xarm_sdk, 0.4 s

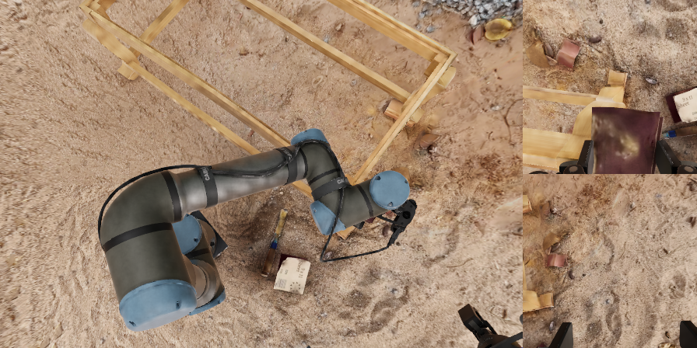R 372 -337 707, 46 -2 -89, -2 -100 1, 88. L 424 2 509, 12 -1 -99, -94 -31 -11, 56. Camera 69 14 1554, 19 22 -96, 76 -65 0
right.set_servo_cartesian([372.2, -336.9, 707.3, 179.5, -27.3, -1.0])
right.set_gripper_position(850)
left.set_servo_cartesian([424.0, 2.4, 508.5, -173.9, -2.6, -71.9])
left.set_gripper_position(542)

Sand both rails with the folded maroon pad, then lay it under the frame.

left.set_servo_cartesian([434.8, 35.6, 500.5, -175.0, -3.2, -75.5])
left.set_gripper_position(148)
